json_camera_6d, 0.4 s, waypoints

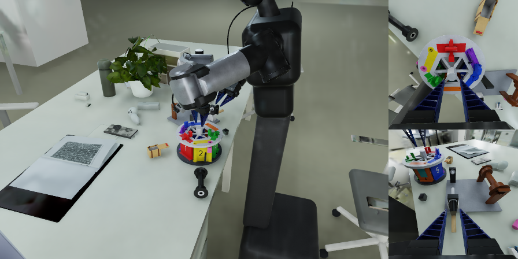R 133 -140 1593, -63 74 -23, -69 -39 61, 33. L 20 -29 1296, 0 84 54, -63 -42 65, 41. Camera 834, 0 -84 -54
{"right": {"position": [0.133, -0.140, 1.593], "rotation": [-0.366, -0.540, -0.758, -0.688, -0.392, 0.611], "gripper": 0.033}, "left": {"position": [0.020, -0.029, 1.296], "rotation": [-0.775, 0.344, -0.531, -0.632, -0.419, 0.652], "gripper": 0.041}}

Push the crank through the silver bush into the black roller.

{"right": {"position": [0.120, -0.126, 1.589], "rotation": [-0.365, -0.539, -0.759, -0.688, -0.393, 0.610], "gripper": 0.034}, "left": {"position": [0.020, -0.029, 1.296], "rotation": [-0.775, 0.344, -0.531, -0.632, -0.419, 0.652], "gripper": 0.042}}
